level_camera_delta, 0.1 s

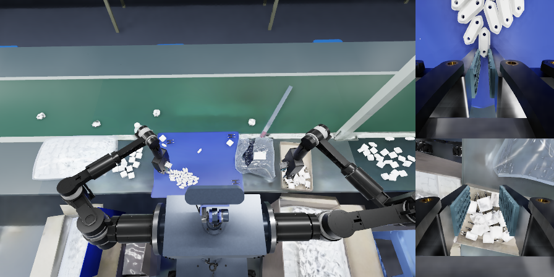R 391 1185 440, 0 100 0, -11 0 99, 33. L -259 1309 504, 0 100 0, -37 0 -93, 9. Camera 1325, -1 88 48, 100 1 0

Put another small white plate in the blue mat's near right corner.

R500500500500500500501 L500497500500500500497
